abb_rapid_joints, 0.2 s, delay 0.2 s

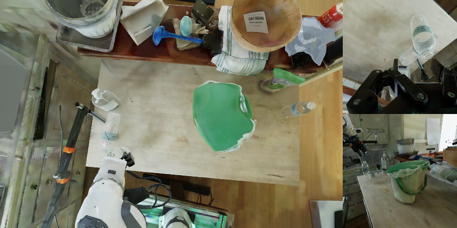R joints 41 -44 8 -155 -2 133 6, 283 296 257, 32 19 -93, -66 74 -8, 63. Camera 384 120 995, 14 3 -99, 23 -97 0
MoveAbsJ [41.1,-43.9,7.7,-155.0,-1.8,133.0,5.7], vmax, fine, tool0;
g_MoveTo 62.8;

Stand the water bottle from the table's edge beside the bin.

MoveAbsJ [44.6,-45.3,6.6,-157.6,1.4,137.1,4.0], vmax, fine, tool0;
g_MoveTo 57.9;
